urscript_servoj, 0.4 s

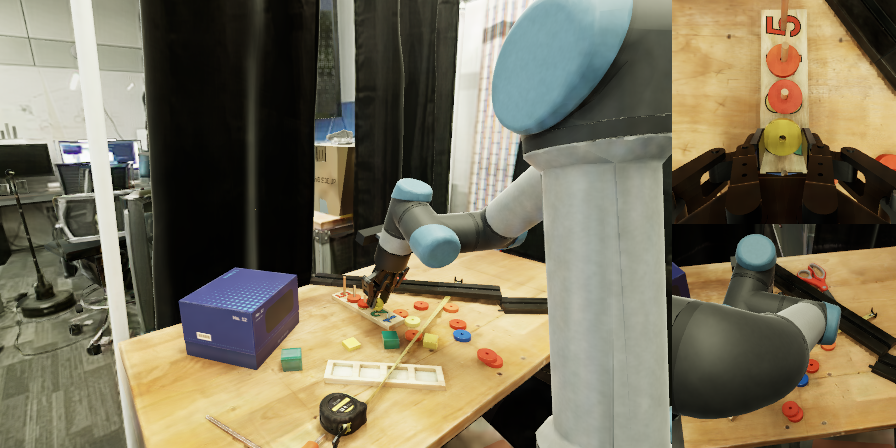R joints -211 -78 117 -147 -82 -24, 573 -146 52, 34 -4 -94, -9 -100 1, 33. Camera 52 474 444, 71 -66 -25, -69 -73 -3
servoj([-3.6824, -1.3613, 2.0354, -2.5652, -1.4253, -0.4267])
rq_move(156)

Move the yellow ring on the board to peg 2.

servoj([-3.6473, -1.3100, 1.8934, -2.3222, -1.4997, -0.4086])
rq_move(204)
